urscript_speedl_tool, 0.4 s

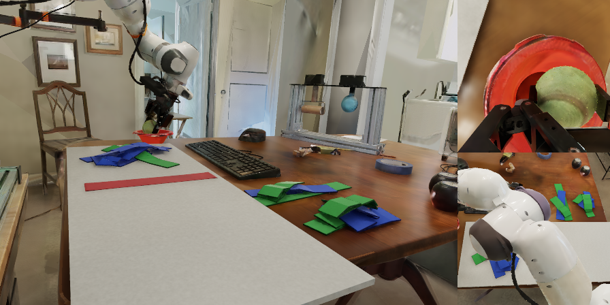R -293 187 1193, -44 90 2, -68 -35 64, 59. Camera 249, 1 22 98, 100 -5 0

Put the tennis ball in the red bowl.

speedl(in_tool([-0.001, 0.000, -0.001, 0.00, 0.00, 0.00]), a=5)
rq_move(199)
